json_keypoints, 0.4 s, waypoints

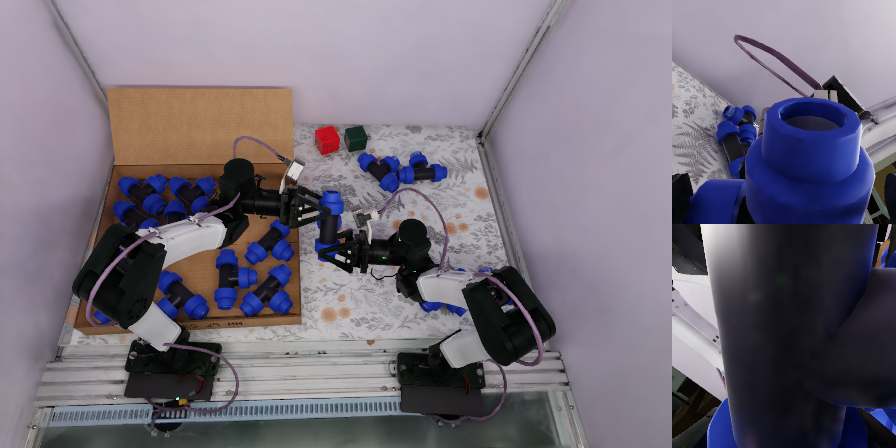R 205 -17 207, 1 100 -1, 73 -2 -68, 55. L 273 -10 264, -2 -100 -2, -69 -1 73, 93. Camera -182 3 989, 50 -5 -87, 3 -100 7
{"right": {"points": [204.1, -136.9, 208.5, 178.0, -16.3, 232.4, 232.5, -17.5, 181.5]}, "left": {"points": [274.4, 110.0, 266.6, 233.9, -10.4, 304.6, 311.3, -9.7, 223.1]}}

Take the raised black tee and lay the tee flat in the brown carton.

{"right": {"points": [204.1, -136.9, 208.5, 183.3, -16.4, 227.5, 227.2, -17.3, 186.5]}, "left": {"points": [275.9, 98.3, 275.7, 233.8, -21.3, 314.4, 314.3, -22.1, 235.6]}}
